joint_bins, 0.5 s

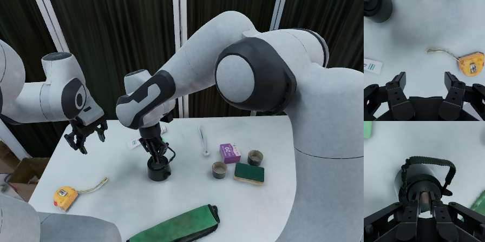R joints 23 30 20 -110 -7 121 35, 403 123 82, -26 -14 -95, -53 -81 26, 14. L joints -4 -17 17 -155 9 139 89, 385 332 182, 0 1 -100, -79 62 1, 62. Camera -152 0 781, 73 4 -68, 2 -100 -3

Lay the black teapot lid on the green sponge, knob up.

127 121 129 129 130 120 128 0 128 128 128 128 128 128 128 186
